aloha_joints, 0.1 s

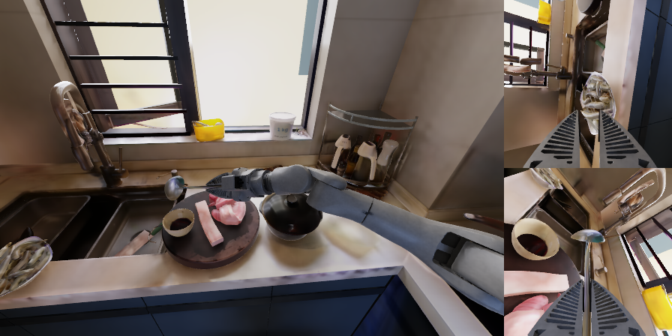R joints -7 -37 -60 -105 -7 -13 30, 600 160 142, 44 79 -43, 65 5 76, 11. L joints 126 22 -67 -105 22 -39 -14, 247 646 132, 88 10 -46, -44 -14 -89, 33. Base. Camera 46 23 580, 84 -1 -54, 0 -100 1
[2.203, 0.393, -1.165, -1.832, 0.393, -0.680, -0.237, 0.28, -0.122, -0.648, -1.039, -1.838, -0.113, -0.225, 0.526, 0.09, 0.000, 0.000, 0.000]

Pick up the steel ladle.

[2.203, 0.393, -1.165, -1.832, 0.393, -0.680, -0.237, 0.29, -0.121, -0.649, -1.039, -1.840, -0.113, -0.225, 0.526, 0.00, 0.000, 0.000, 0.000]
